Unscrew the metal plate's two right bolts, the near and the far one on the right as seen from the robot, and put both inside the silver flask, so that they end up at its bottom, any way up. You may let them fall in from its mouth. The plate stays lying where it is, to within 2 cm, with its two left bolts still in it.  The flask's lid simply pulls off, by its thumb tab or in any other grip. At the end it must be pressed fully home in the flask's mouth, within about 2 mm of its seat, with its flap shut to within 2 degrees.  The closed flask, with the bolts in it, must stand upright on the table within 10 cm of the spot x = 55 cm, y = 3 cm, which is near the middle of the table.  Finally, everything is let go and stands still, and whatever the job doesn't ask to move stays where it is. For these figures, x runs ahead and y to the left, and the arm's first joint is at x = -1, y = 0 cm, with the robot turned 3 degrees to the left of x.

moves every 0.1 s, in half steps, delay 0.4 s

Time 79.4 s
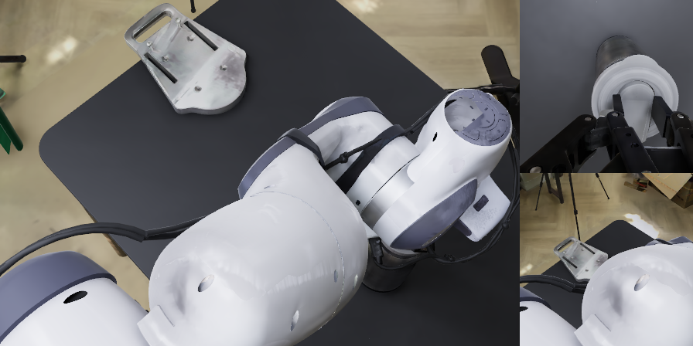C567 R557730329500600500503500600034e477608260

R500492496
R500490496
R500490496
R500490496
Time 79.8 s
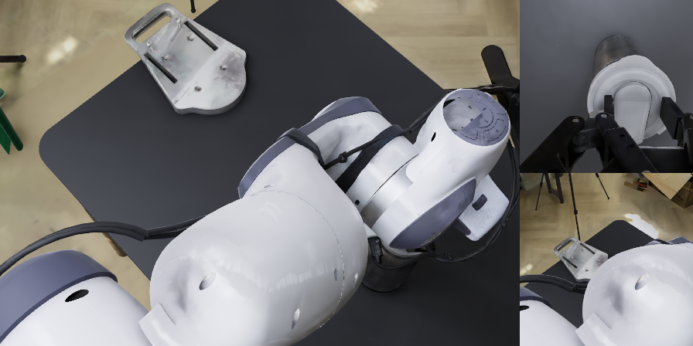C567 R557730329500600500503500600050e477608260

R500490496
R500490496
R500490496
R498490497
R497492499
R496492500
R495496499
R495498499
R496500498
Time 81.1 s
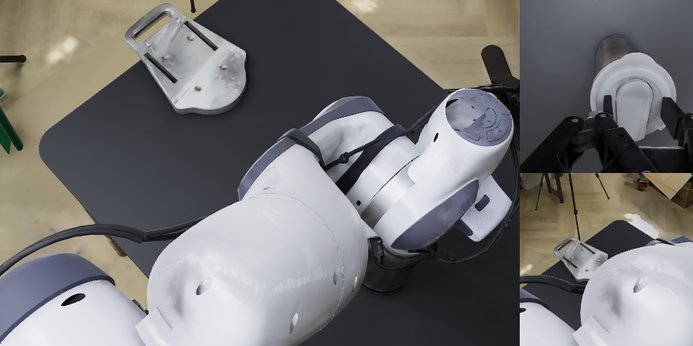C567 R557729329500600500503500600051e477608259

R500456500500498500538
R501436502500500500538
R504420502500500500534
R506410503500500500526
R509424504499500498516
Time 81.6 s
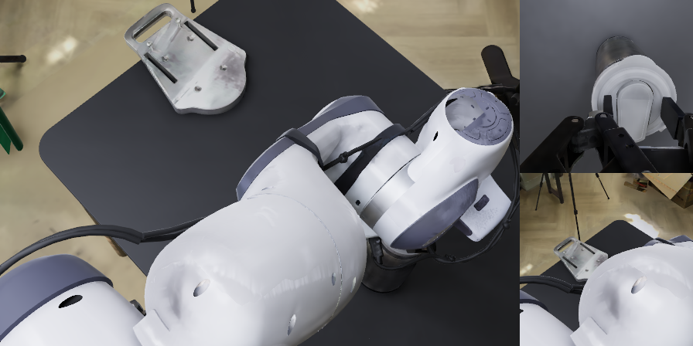C567 R557728329500600500503500600052e476607259

R512440505499500498507
R514466504
R515486503
R515498503
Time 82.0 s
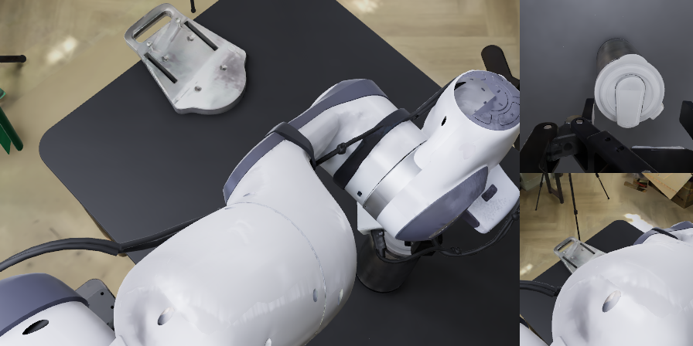C567 R555717328499600501503499600085e473605255

R515500503
R515502503
R515502503
R512504505
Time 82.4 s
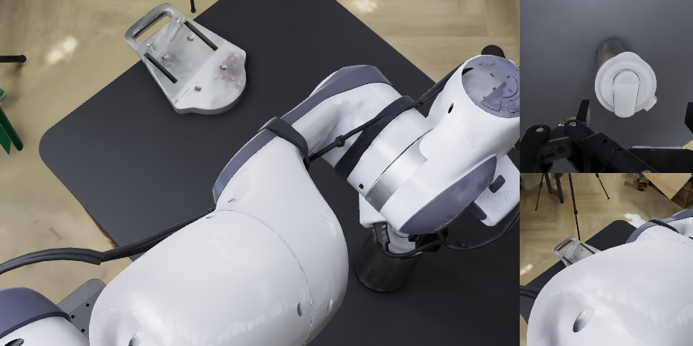C567 R555712328499600501503499600088e471604253

R508506505
R504504502
hold
hold
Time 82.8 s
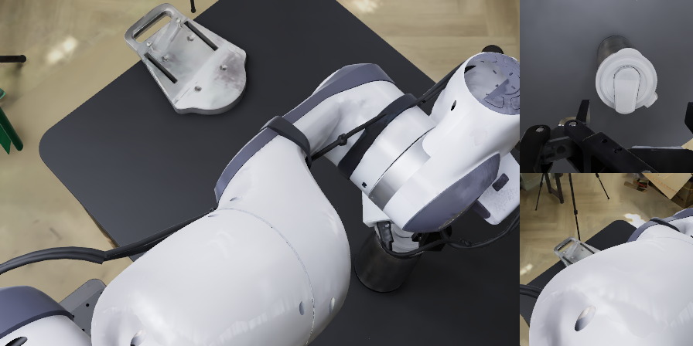C567 R556711328500600501503499600088e471604253

hold
hold
hold
hold
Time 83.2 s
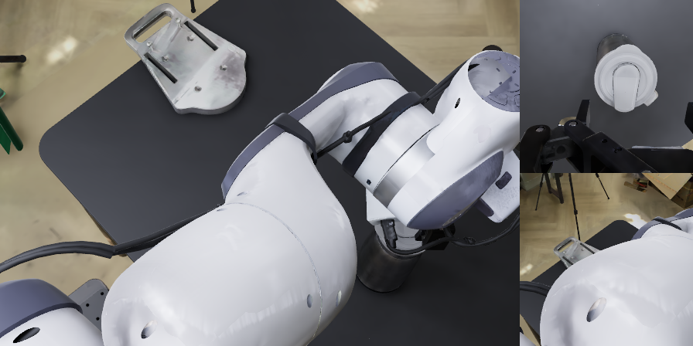C567 R557712329500600500503500600088e472605254

hold
hold
hold
hold
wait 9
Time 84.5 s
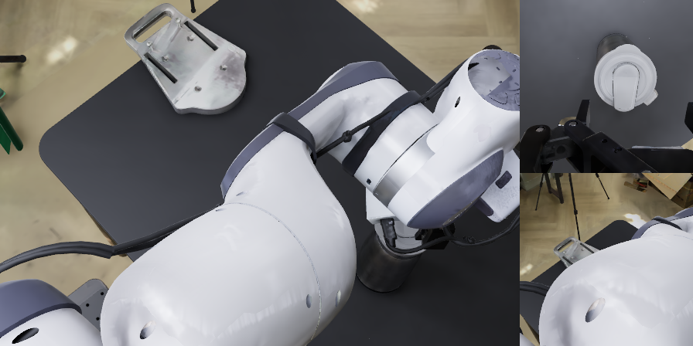C567 R557712329500600500503500600088e472605254

hold
hold
hold
hold
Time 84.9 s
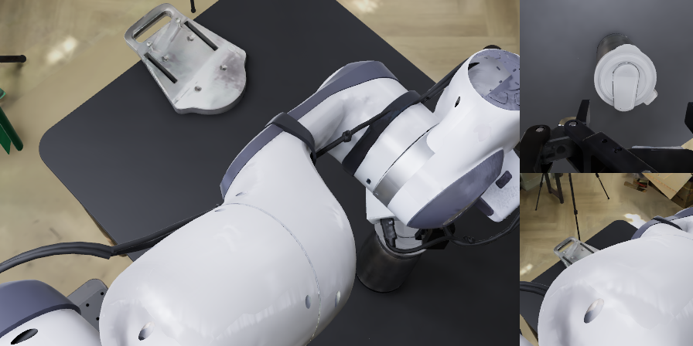C567 R557711329500600500503500600088e472605254

done
